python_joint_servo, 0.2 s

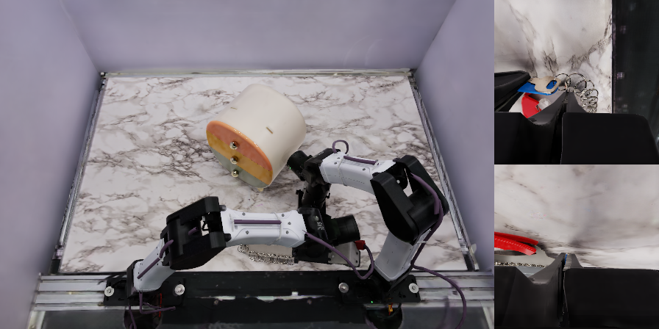R joints 34 102 56 -54 -14 42, 150 -123 21, -27 12 -96, -17 -98 -7, 3. L joints -80 122 93 -49 -1 20, 93 -108 35, 7 -21 -98, -98 16 -10, 2. Camera -164 38 965, 49 0 -87, -1 -100 0
right.servo_j([0.590, 1.775, 0.980, -0.934, -0.241, 0.734])
right.gripper.move(0.003)
left.servo_j([-1.397, 2.126, 1.621, -0.849, -0.019, 0.341])
left.gripper.move(0.002)

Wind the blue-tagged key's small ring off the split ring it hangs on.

right.servo_j([0.584, 1.770, 0.999, -0.969, -0.246, 0.730])
right.gripper.move(0.000)
left.servo_j([-1.398, 2.120, 1.619, -0.851, -0.035, 0.337])
left.gripper.move(0.000)
